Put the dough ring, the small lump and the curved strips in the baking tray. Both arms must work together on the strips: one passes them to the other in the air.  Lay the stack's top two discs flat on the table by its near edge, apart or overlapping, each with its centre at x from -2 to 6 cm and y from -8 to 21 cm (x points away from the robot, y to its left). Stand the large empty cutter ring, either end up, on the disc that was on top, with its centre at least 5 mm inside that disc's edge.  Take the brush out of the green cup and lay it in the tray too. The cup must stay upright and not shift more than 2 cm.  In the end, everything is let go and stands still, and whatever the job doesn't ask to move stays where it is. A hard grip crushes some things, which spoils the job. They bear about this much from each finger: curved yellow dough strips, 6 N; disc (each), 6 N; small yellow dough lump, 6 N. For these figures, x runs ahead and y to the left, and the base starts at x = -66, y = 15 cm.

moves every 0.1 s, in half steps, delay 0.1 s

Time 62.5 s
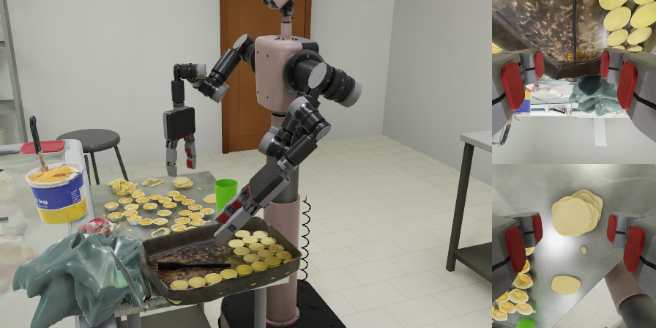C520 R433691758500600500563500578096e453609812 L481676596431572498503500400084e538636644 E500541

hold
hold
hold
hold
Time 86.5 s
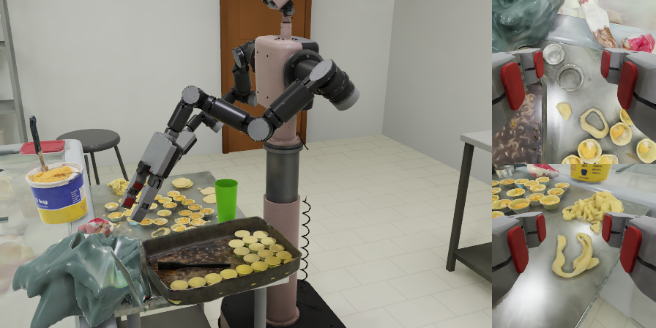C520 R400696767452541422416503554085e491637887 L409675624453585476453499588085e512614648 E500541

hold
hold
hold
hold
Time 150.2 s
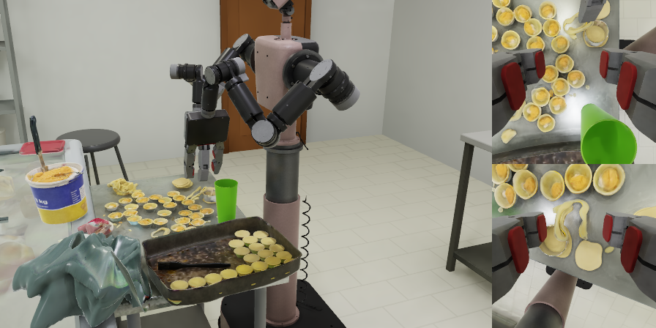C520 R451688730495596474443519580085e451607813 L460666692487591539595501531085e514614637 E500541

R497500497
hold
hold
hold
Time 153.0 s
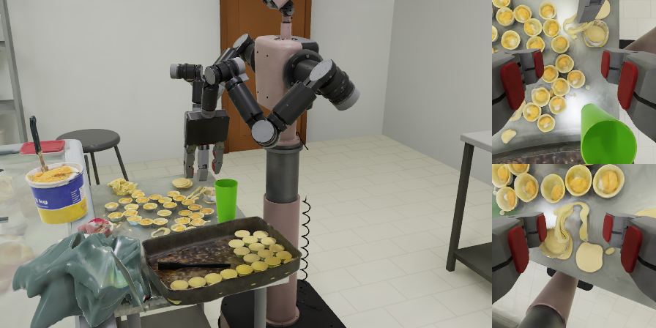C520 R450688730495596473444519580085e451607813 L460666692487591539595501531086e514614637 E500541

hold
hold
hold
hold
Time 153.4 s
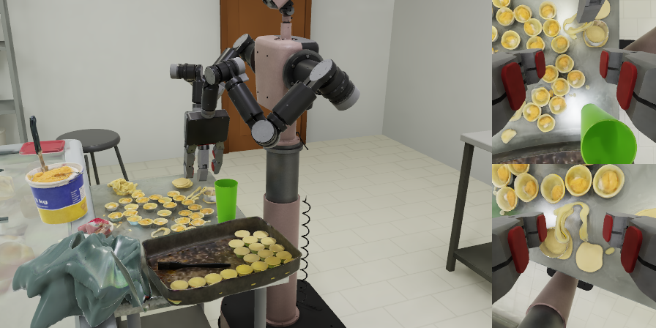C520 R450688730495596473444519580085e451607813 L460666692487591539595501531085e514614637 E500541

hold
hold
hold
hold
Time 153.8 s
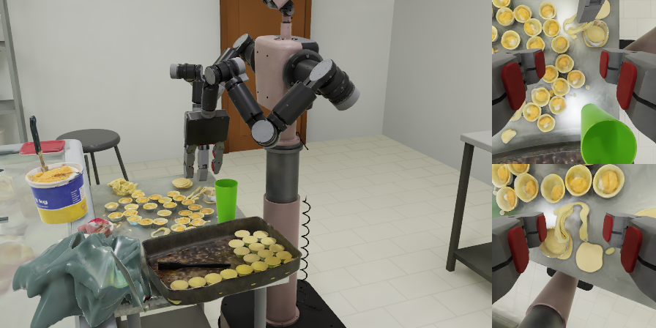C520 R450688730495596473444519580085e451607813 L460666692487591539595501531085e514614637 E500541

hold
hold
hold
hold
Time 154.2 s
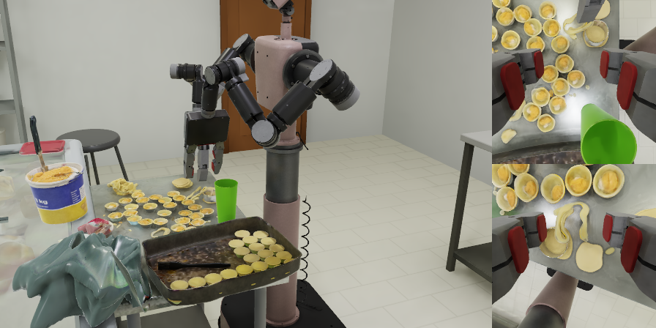C520 R450688730495596473444519580085e451607813 L460666692487591539595501531085e514614637 E500541

hold
hold
hold
hold
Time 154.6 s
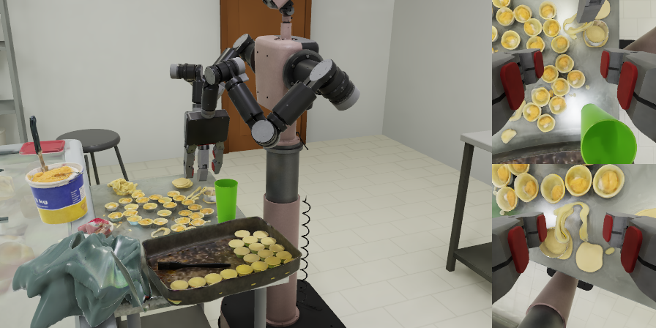C520 R450688730495596473444519580085e451607813 L460666692487591539595501531084e514614637 E500541

hold
hold
hold
hold
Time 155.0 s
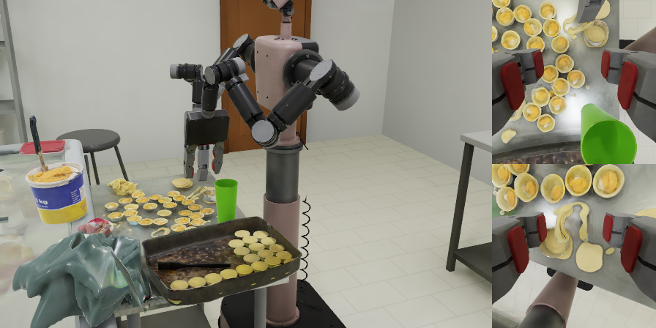C520 R450688730495596473444519580085e451607813 L460666692487591539595501531085e514614637 E500541

hold
hold
hold
hold
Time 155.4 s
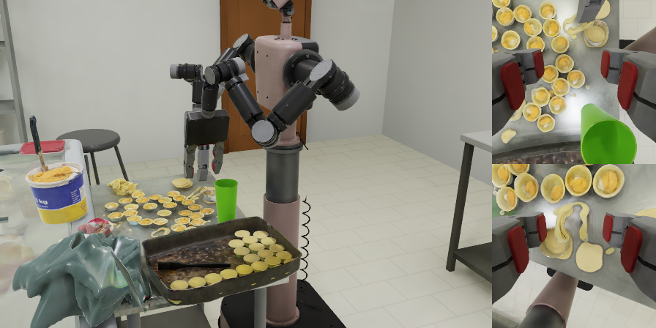C520 R450688730495596473444519580085e451607813 L460666692487591539595501531086e514614637 E500541

hold
hold
hold
hold
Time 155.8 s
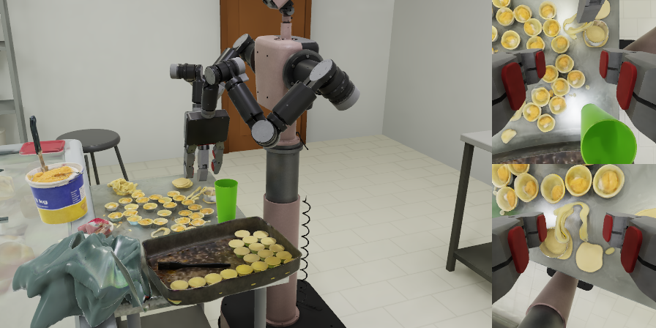C520 R450688730495596473444519580085e451607813 L460666692487591539595501531085e514614637 E500541

hold
hold
hold
hold
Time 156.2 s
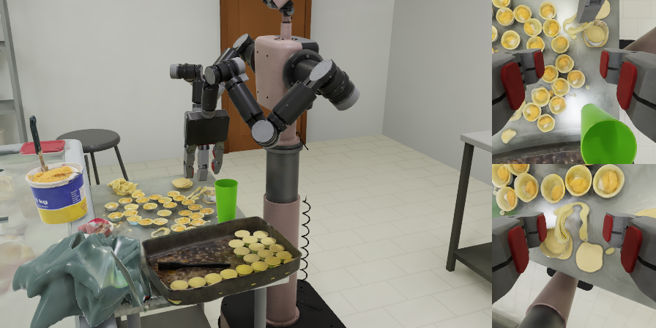C520 R450688730495596473444519580085e451607813 L460666692487591539595501531086e514614637 E500541

hold
hold
hold
hold
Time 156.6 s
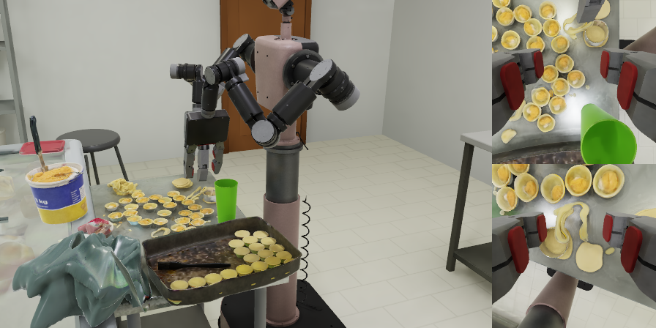C520 R450688730495596473444519580085e451607813 L460666692487591539595501531085e514614637 E500541

hold
hold
R500510494502500501500
R502520488
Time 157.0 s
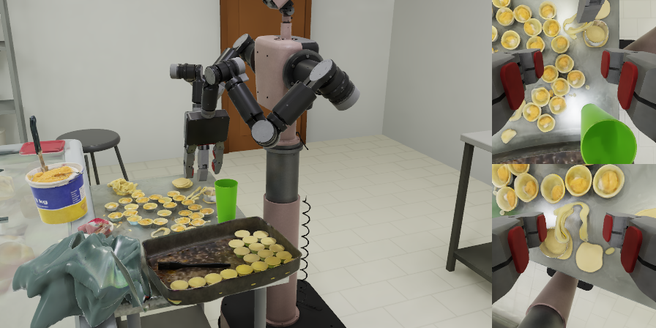C520 R450688730494596473444519581085e451607813 L460666692487591539595501531085e514614637 E500541

R503524486502502501500
R501514492
R500514494
R500522489e501492492
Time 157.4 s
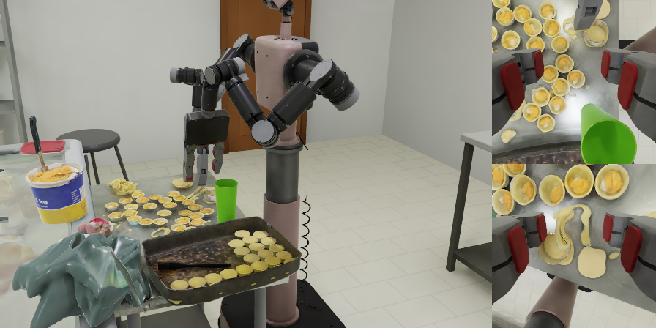C520 R450692727494596474445519581085e452607811 L460666692487591539595501531086e514614637 E500541

R501526490502500501500e504490489
R498526493
R500526489502500501500
R501520492
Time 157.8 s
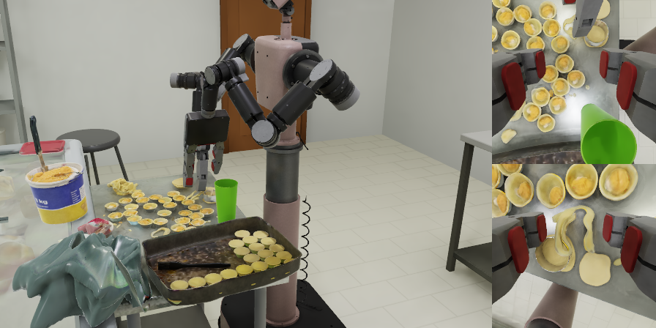C520 R449697725493597475445518582085e453607809 L460666692487591539595501531085e514614637 E500541

R502518494
R500524494
R499522496
R501508498500500500488
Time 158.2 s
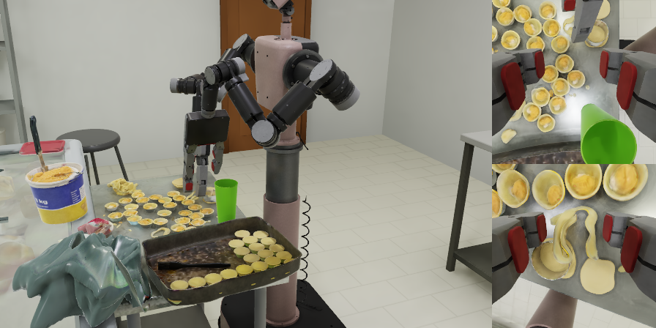C520 R449702724493597475445517582085e455608808 L460666692487591539595501531086e514614637 E500541

R500500500500500500488
R500500500500500500494e496490499
R500500500500500500492e496490499
R499500502502500501494
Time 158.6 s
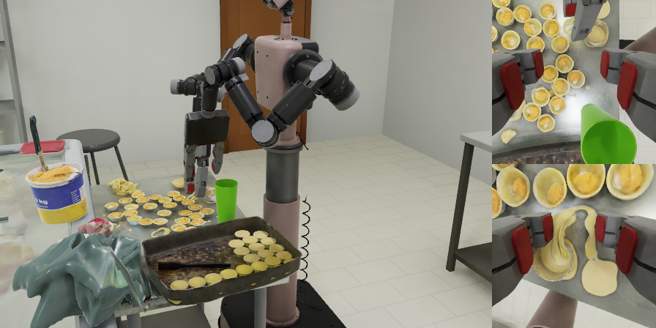C520 R450702723493596475445518581065e455608808 L460666692487591539595501531085e514614637 E500541

R500500500500500500491
hold
hold
hold
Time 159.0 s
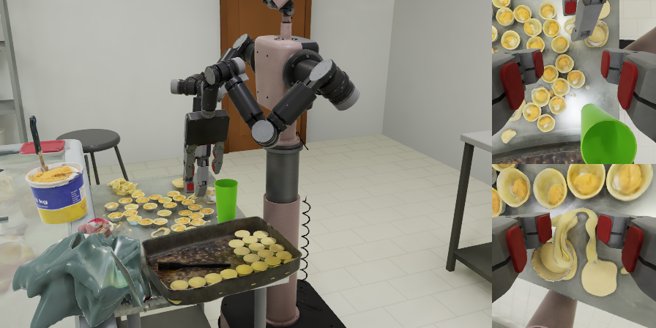C520 R450702723493597475445517581057e454607808 L460666692487591539595501531085e514614637 E500541

hold
R500484500
R500470500
R499448497
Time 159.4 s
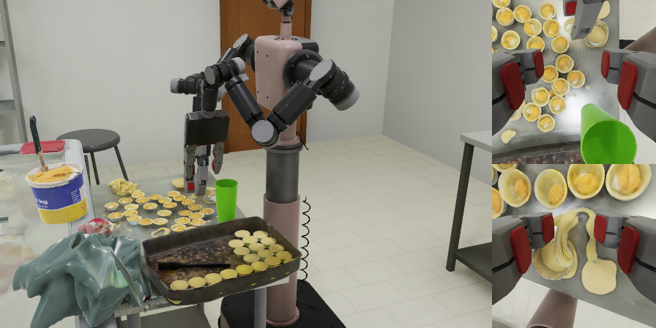C520 R450700723493597475445517582057e454606807 L460666692487591539595501531086e514614637 E500541

R501432498
R499440497
R499456497
R501478498
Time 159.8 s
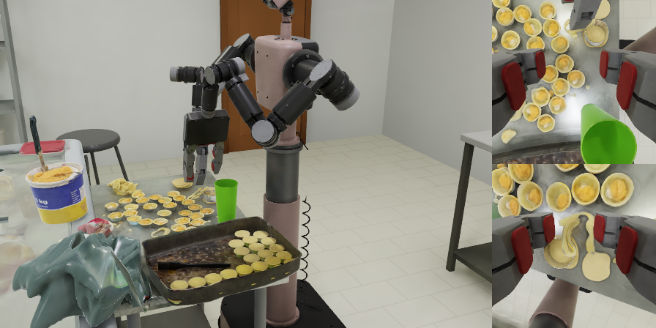C520 R449689724493597475445517582057e452601807 L460666692487591539595501531085e514614637 E500541

R501494498
hold
hold
hold
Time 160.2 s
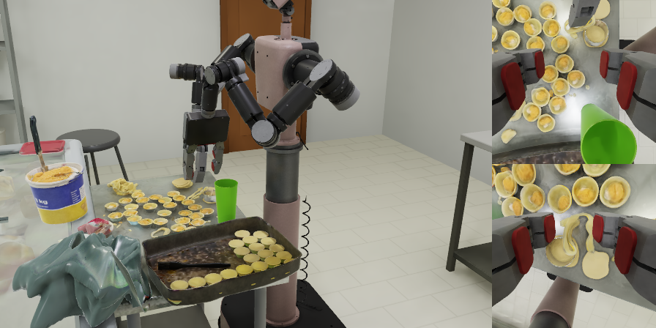C520 R449687724493597475445517582057e452600806 L460666692487591539595501531086e514614637 E500541

hold
hold
hold
hold
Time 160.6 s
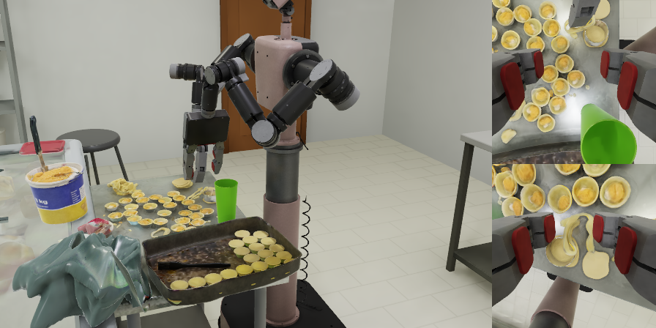C520 R449687724493597475445517582057e452600806 L460666692487591539595501531085e514614637 E500541

hold
hold
hold
hold
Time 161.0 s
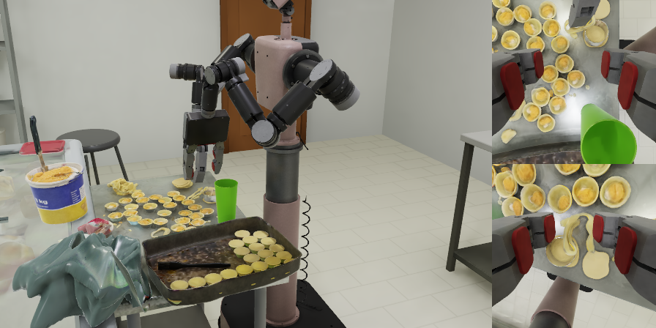C520 R449687724493597475445517582057e452600806 L460666692487591539595501531086e514614637 E500541

hold
hold
hold
hold
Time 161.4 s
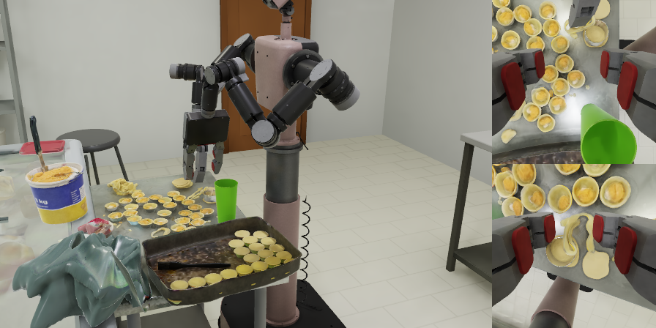C520 R449687724493597475445517582057e452600806 L461666692487591539595501531086e514614637 E500541

hold
L500500500500500500505
hold
hold
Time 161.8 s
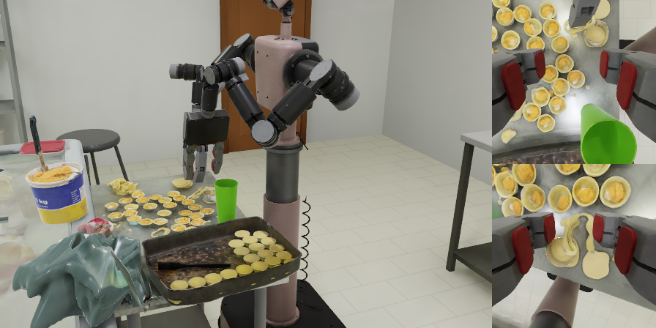C520 R449687724493597475445517582057e452600806 L461666692487591539595501531085e514614637 E500541

hold
hold
hold
hold
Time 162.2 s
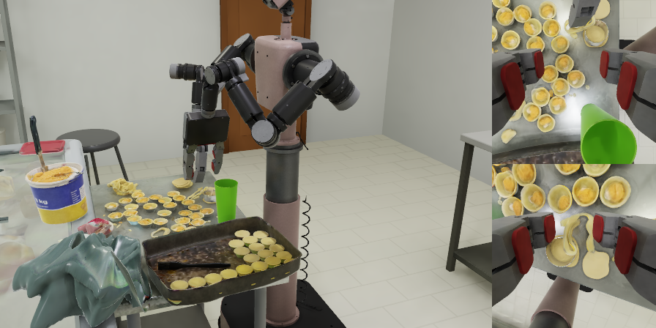C520 R449687724493597475445517582057e452600806 L461666692487591539595501531086e514614637 E500541

hold
hold
hold
hold
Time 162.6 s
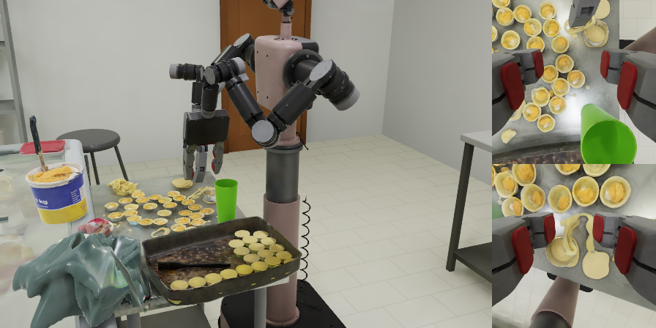C520 R449687724493597475445517582057e452600806 L461666692487591539595501531084e514614637 E500541

hold
hold
hold
hold
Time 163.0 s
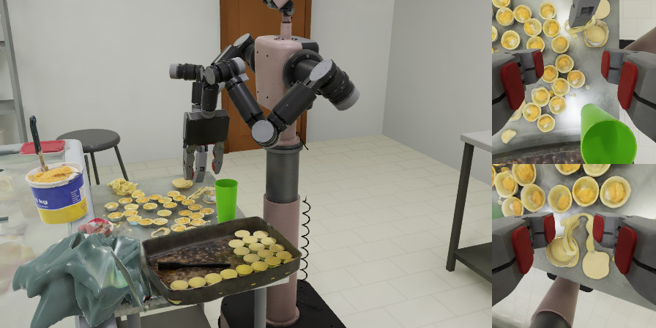C520 R449687724493597475445517582057e452600806 L461666692487591539595501531086e514614637 E500541

hold
hold
hold
hold
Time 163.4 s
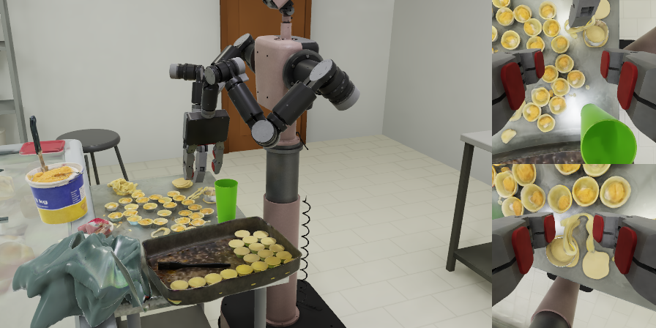C520 R449687724493597475445517582057e452600806 L461666692487591539595501531086e514614637 E500541

hold
hold
hold
hold
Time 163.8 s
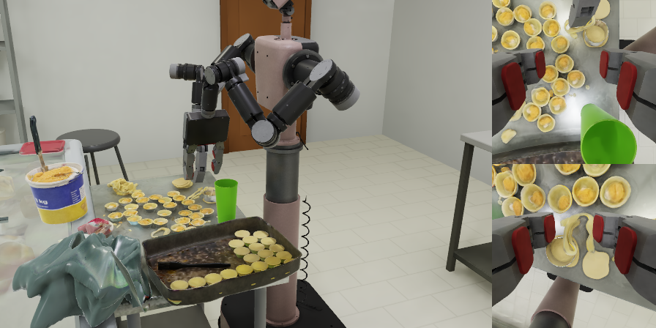C520 R449687724493597475445517582057e452600806 L461666692487591539595501531085e514614637 E500541

hold
hold
hold
hold
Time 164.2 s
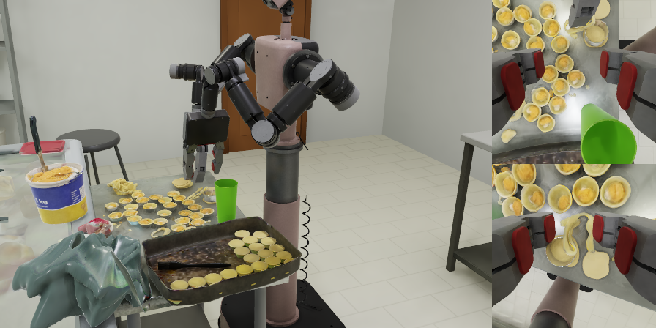C520 R449687724493597475445517582057e452600806 L461666692487591539595501531086e514614637 E500541

hold
hold
hold
hold
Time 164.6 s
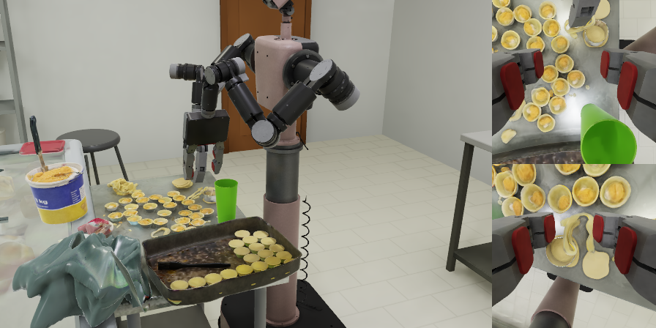C520 R449687724493597475445517582057e452600806 L461666692487591539595501531084e514614637 E500541

hold
hold
hold
hold
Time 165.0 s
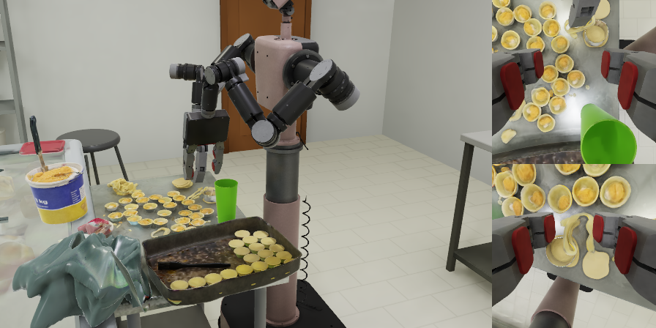C520 R449687724493597475445517582057e452600806 L461666692487591539595501531086e514614637 E500541

hold
hold
hold
hold
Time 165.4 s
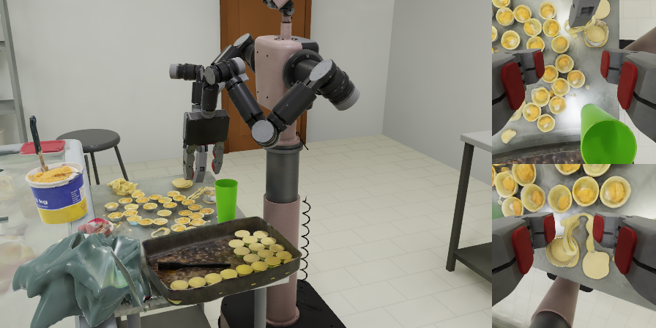C520 R449687724493597475445517582057e452600806 L461666692487591539595501531086e514614637 E500541

hold
hold
hold
hold
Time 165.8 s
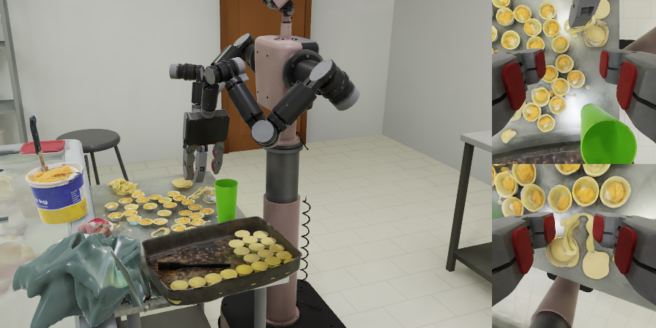C520 R449687724493597475445517582057e452600806 L461666692487591539595501531085e514614637 E500541

hold
hold
hold
hold
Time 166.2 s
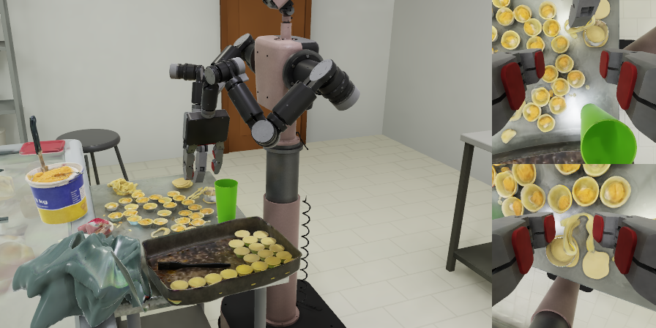C520 R449687724493597475445517582057e452600806 L461666692487591539595501531086e514614637 E500541

hold
hold
hold
hold
